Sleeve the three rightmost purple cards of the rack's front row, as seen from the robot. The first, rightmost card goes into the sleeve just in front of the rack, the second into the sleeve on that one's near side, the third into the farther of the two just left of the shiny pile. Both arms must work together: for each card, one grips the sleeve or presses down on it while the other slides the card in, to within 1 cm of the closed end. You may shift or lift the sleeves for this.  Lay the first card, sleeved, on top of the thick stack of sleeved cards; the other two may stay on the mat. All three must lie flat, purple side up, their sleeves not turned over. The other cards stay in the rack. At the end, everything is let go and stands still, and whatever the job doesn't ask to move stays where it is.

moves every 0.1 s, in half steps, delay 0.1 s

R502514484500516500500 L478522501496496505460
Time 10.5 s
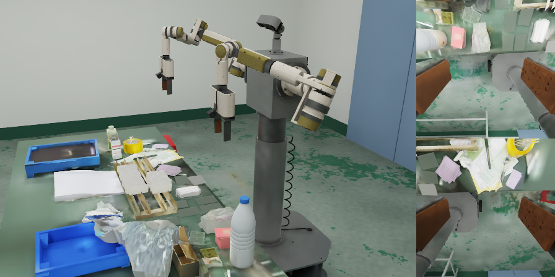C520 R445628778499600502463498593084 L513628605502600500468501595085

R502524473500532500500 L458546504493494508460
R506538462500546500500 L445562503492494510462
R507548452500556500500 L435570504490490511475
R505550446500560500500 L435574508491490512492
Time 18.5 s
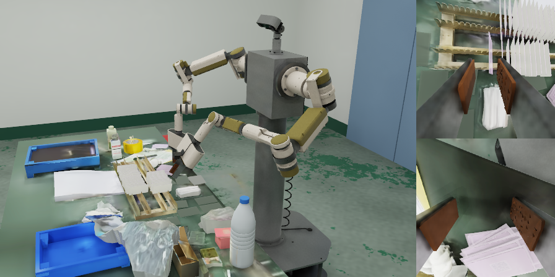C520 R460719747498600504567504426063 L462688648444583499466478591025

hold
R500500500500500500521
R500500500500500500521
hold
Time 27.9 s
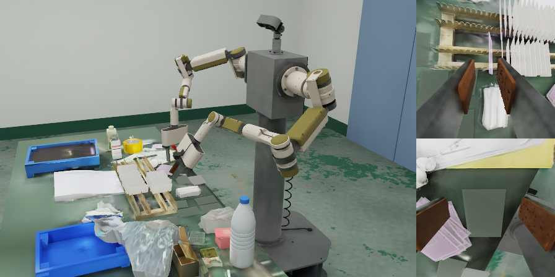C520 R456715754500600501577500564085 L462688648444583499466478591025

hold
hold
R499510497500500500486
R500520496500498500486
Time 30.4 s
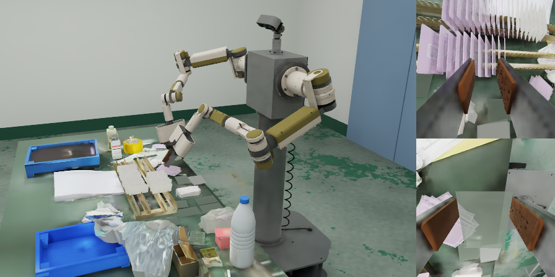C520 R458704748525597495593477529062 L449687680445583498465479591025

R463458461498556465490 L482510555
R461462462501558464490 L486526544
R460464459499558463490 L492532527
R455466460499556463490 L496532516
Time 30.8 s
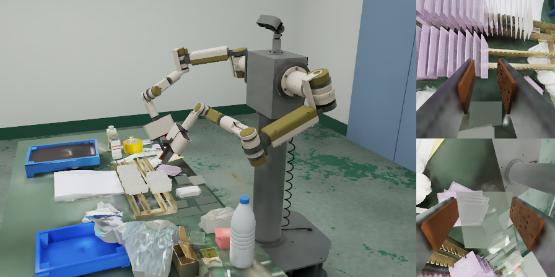C520 R450695739546586478586451488062 L446691688444583498465479591025

R454466462500556466490 L500520506
R454466457498558465490 L501504503
R459470461498556465490
R462472465500554466490
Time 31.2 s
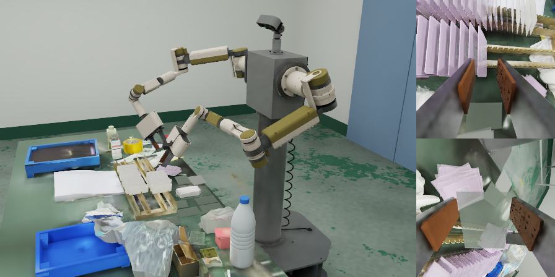C520 R441688730553572456557431456062 L446693689444583498465479591025

R465476472500544470490
R469480480498536476490
R480486486499526485490
R486492491500518489490
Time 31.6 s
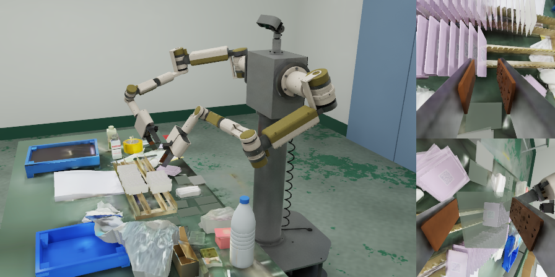C520 R434683724551562441529423444062 L446693689444583498465479591025

R493496495500508494490
hold
hold
hold
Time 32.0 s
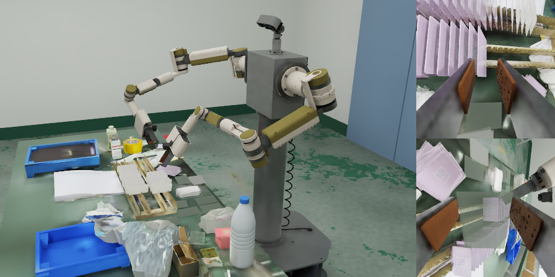C520 R433683724550561438524422443062 L446693689444583498465479591025

hold
L504514501501502498500
L507524505
L505526504
L502524505
L500522506
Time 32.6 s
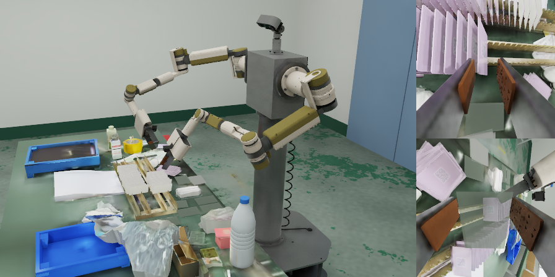C520 R433683724550561438524422443062 L446698690445583499466479592025

L500520506
L500520506
L498520506
L499512502
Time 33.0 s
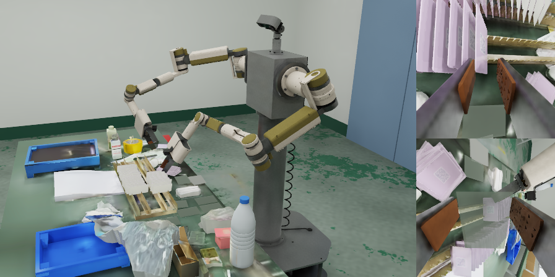C520 R433683724550561438524422443062 L446702691445583499466479592025

hold
hold
hold
L500500500500500500475
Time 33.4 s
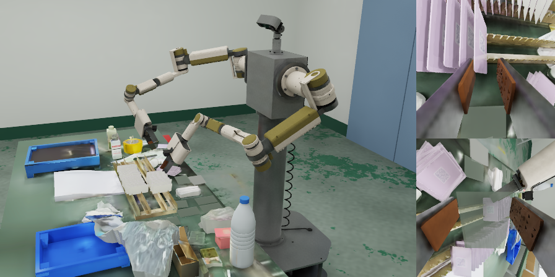C520 R433683724550561438524422443062 L446703691445583499466479592025

L500500500500500500475
hold
hold
hold
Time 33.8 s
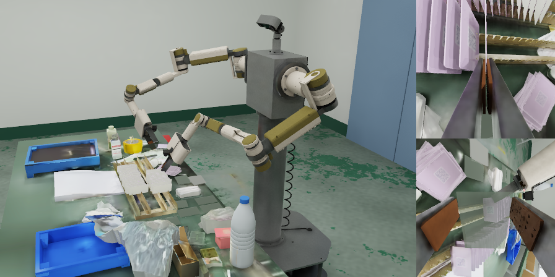C520 R433683724550561438524422443062 L446702691445583499466479592000

hold
L502478494
L505456487
L505450491502500501500
L507456494
R501502468 L516464514508496503500
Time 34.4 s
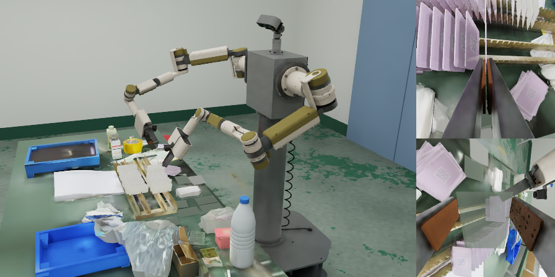C520 R433683724550561438524422443062 L448694691445584500466478592000

R502504437 L524470532516492504500
R504506425 L539462555525488503500
R503506424 L555450571530484505500
R520506439 L560448580532486505500
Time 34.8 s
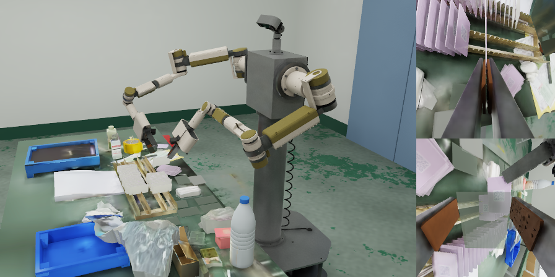C520 R433684710550561438524422442062 L456685701442581509458461582000

R538506454 L562452585535486504500
R539506476 L552460568529488502500
R534506489 L542466554523492502500
R516504497 L517484536516494502500
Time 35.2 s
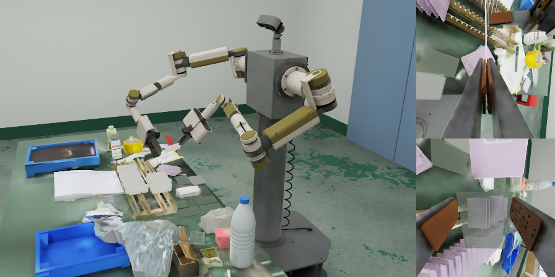C520 R440685703550561438524422443062 L466677715439577520452445568000

R504502501 L494500523510494502500
L480510508504496500500
L477516498
L485510494
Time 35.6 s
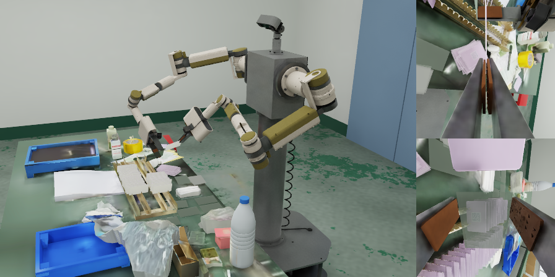C520 R442685702551561439524422443062 L465677719438575523451440563001

L496504499
hold
hold
hold
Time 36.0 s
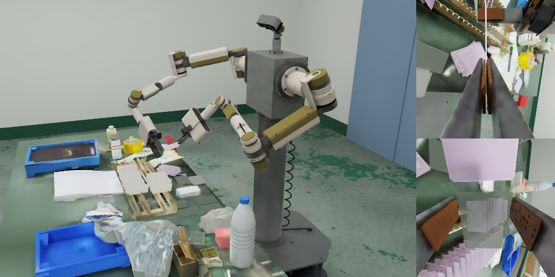C520 R442685703551561439524422443062 L463677719438575523450440563001

hold
L500500489500502500500
L499502478499504497500
L490506475
L482506479
L481506482
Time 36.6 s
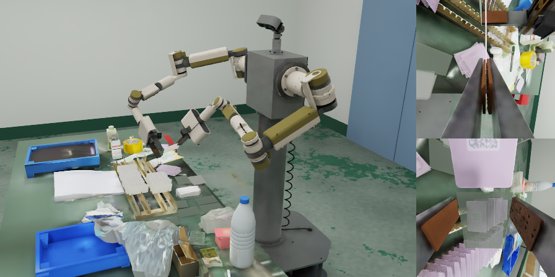C520 R442685703551561439524422443062 L462679715439576524451441564001

L478506483
L475506482
L472506479
L470506476
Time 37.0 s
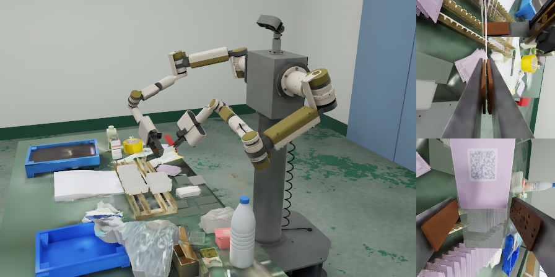C520 R442685703551561439524422443062 L457680711440576524451441564001

L470504478
L473504481
L475504482
L486502491
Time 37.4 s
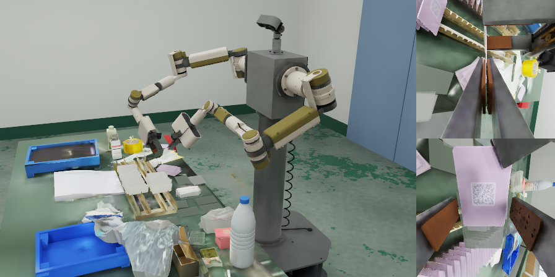C520 R441685702550561438524422443062 L451681707440576524451441564000

L497500497
hold
hold
L501500503501500498514
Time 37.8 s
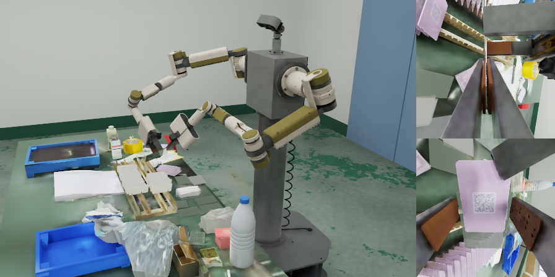C520 R441685702550561438524422443062 L451681707440576524451441564000

L505500504501500498514
L514496509
L523496517
L523500519
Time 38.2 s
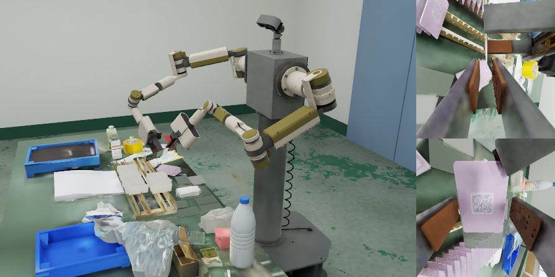C520 R441685702550561438524422443062 L453681707440576523450441564014

L523502519
L513502511
L502500505
hold
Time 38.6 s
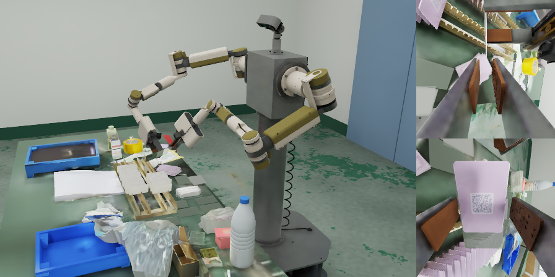C520 R441685702550561438524422443062 L456681710440576524451441564014

hold
hold
hold
L492508499500502500486
L483514500500502500486
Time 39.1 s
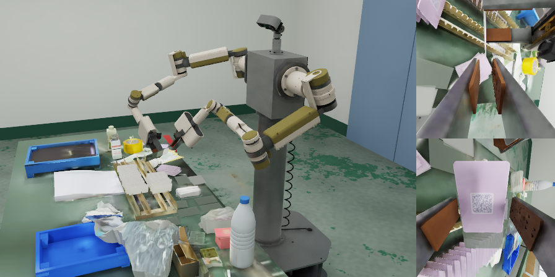C520 R441685702550561438524422443062 L455681710440576524451441564000

L476512489
L472506479
L470504478
L469504480
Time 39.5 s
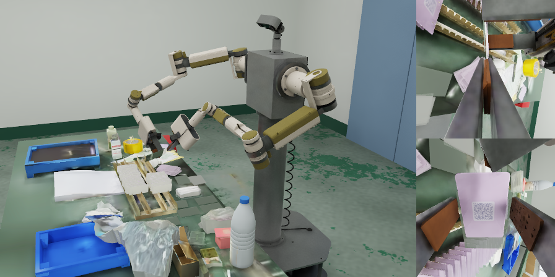C520 R441686703550561438524422443062 L450683708440576525451441564000

L478502485
L485502488
L491502495
hold
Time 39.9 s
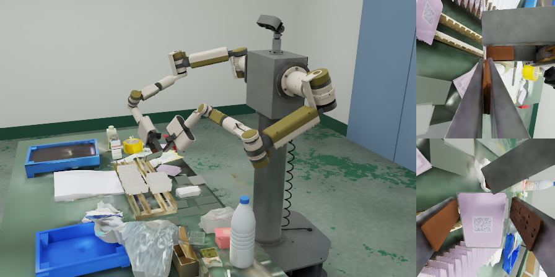C520 R441686703550561438524422442062 L446684707441576525451441564000

hold
hold
L518486498
L537470497
R504506508509508503490 L535474481496500500500
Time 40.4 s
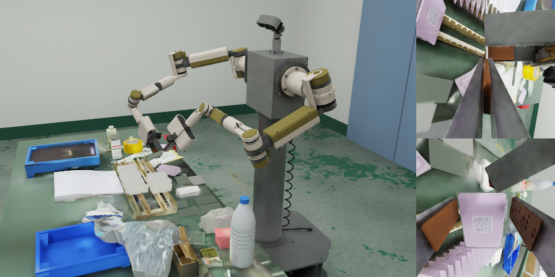C520 R441685703550561438524422442062 L450681706440576525451441564000

R507510515519516507490 L528484470494502500500
R516520527531524509490 L519498449489506500500
R523530536538532512490 L514510433485508499500
R528534545542534513490 L515516407482508497500
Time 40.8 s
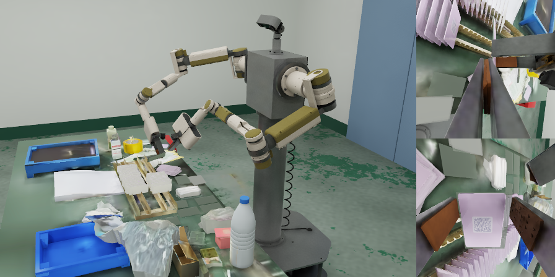C520 R445690708534577446515439422062 L455680695441578521454447571000

R531540548549536512490 L518518389477510498500
R533538544548536514490 L520522382475508499500
R535534538546536513490 L520526382475510499500
R527536536543534512490 L519524385477510498500
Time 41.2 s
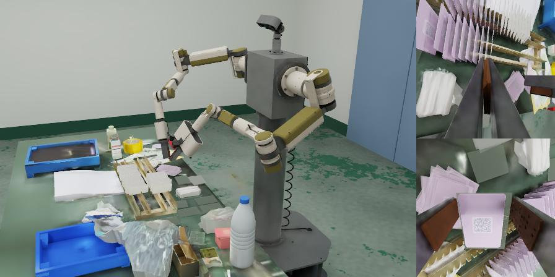C520 R450699719513595472492473404062 L459684671443581510460462584000

R517540534541532511490 L516520387477508498500
R511540528534526511490 L516516406481508499500
R509536521527520508490 L513514424485506499500
R508532514516512504490 L510510444488504498500
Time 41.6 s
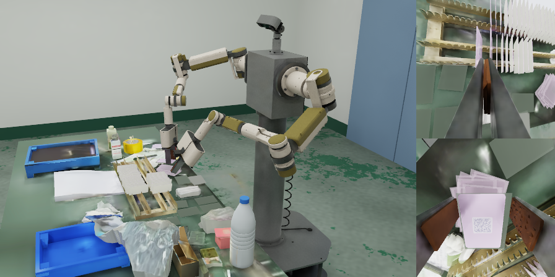C520 R453707726502600498472498404062 L462688650444583501465475591000

R504530506508506501490 L506506460492502499500
R501528503 L503502482
R503526497 L501502496
R501514498
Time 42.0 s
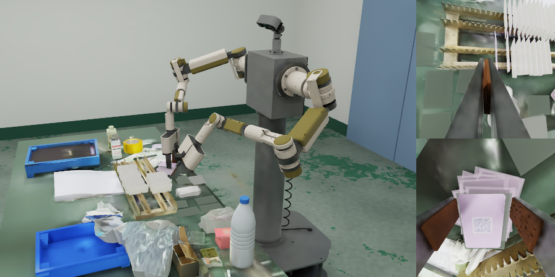C520 R453712727501600502469502405062 L463689645445583499466479592000

R501504498
hold
hold
hold
R500500500497500501514
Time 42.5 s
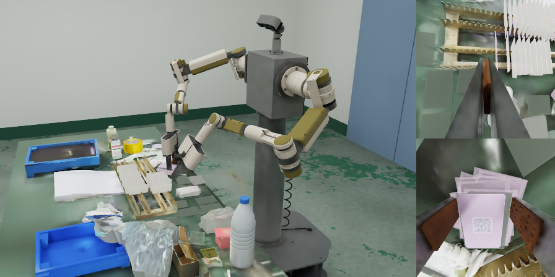C520 R453714727502600502469502405062 L463689645445583499466479592000

R500500500497500501513
hold
hold
hold
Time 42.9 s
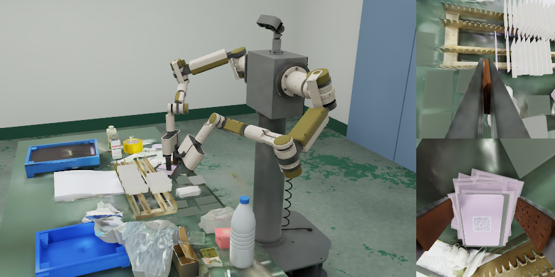C520 R454714726501600500470501405075 L463689645445583499466479592000

hold
R499484502
R499468504
R499472497500494500500
R503480492500488500500
R506484489500468500500
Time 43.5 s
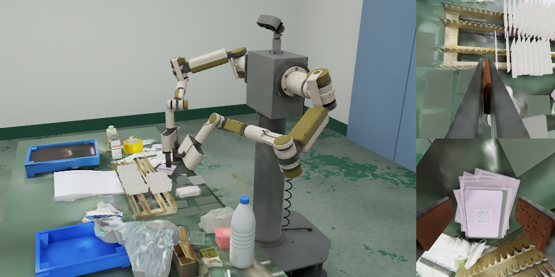C520 R453709726501600501473501404075 L463689645445583499466479592000

R507484486500450500500
R510484480500436500500
R508484477500424500500
R510488478498420499500
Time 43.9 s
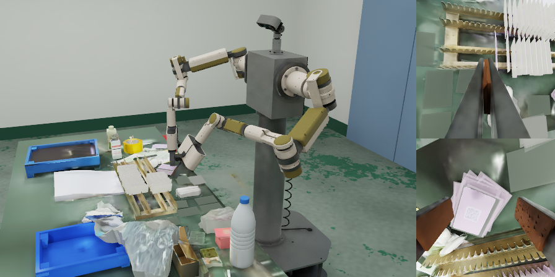C520 R455706723501600501516501401075 L463689645445583499466479592000

R512492479498420499500
R517500478500420500500
R521504478500420500500
R520504480498420499500
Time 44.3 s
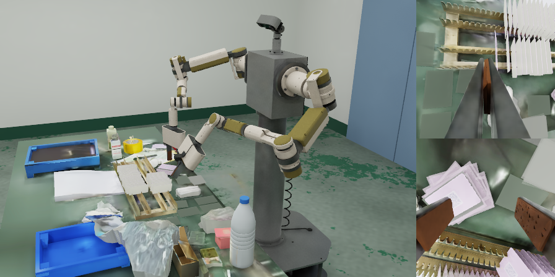C520 R459704718500600501577501437075 L463689645445583499466479592000

R517502478498420499500
R517508478500424500500
R518514479500424500500
R519518484498436499500
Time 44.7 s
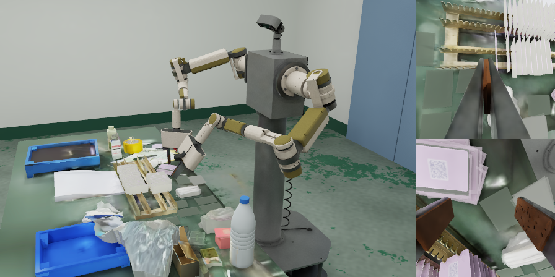C520 R463706714500600501600500494075 L463689645445583499466479592000

R516520487498448499500
R512518492500462500500
R508516495500476500500
R503520497500488500500
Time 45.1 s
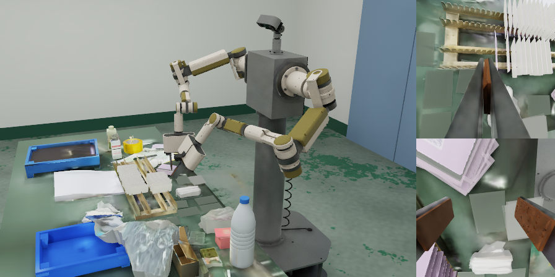C520 R465710712500600500597500525075 L463689645445583499466479592000

R503526499
R503516499
R502504501
hold
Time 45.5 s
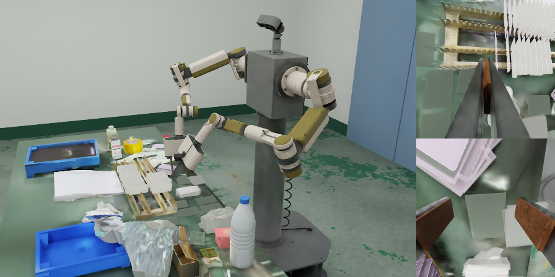C520 R465713712500600500597500525075 L463689645445583499466479592000

hold
R501510496500494500500
R505522491500486500500
R507522494501490498500
R503520497
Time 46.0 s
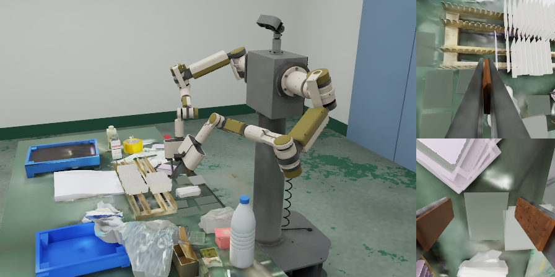C520 R466716711500600500595500532075 L463689645445583499466479592000

R500518500
R502516501
R502508501
hold
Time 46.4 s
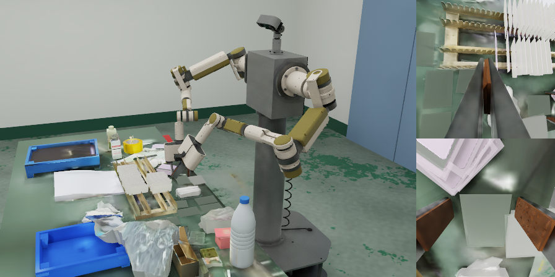C520 R466719711501600501595499532075 L463689645445583499466479592000

hold
hold
R500500500500500500478 L500500500500500500524
R500500500500500500478 L500500500500500500524
R500500500500500500492 L500500500500500500509
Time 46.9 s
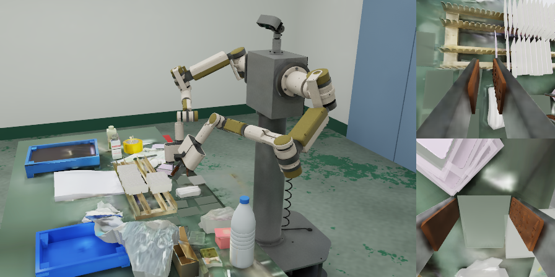C520 R466719711501600501595499532062 L463689645445583499466479592019

R500500500500500500492
R501500498500500500492
hold
R496486500499506497490 L488496526
R489472500498512493490 L477494551
R482452497497520486490 L468494586
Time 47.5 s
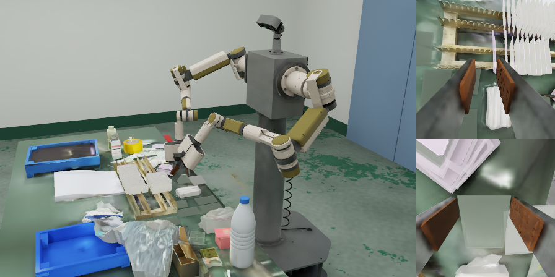C520 R466717710504600500596497528062 L461689650445584499466479592024

R480436497494528481490 L461494605
R470428500495536475490 L462492609
R464424504495542468490 L465492606
R457434512493548467490 L472494588
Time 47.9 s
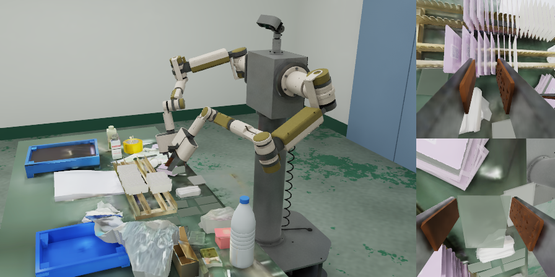C520 R462704710520598494598480507062 L454688669445584499466479592024

R454448521492550465490 L478496571
R451460529490552462490 L484514554
R448468530491554460490 L489530541
R448470532493552461490 L495532526
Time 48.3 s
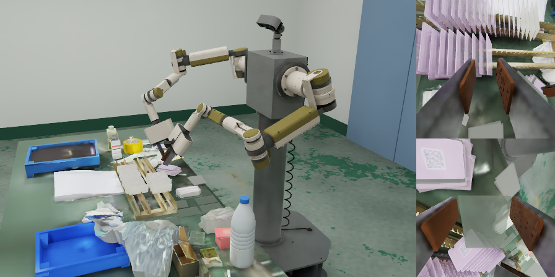C520 R452693715544586473580449469062 L449690683445583499466479592024

R450470531493552461490 L496530516
R450470531492550463490 L497518508
R451470529494548466490 L501504503
R459476523493540472490
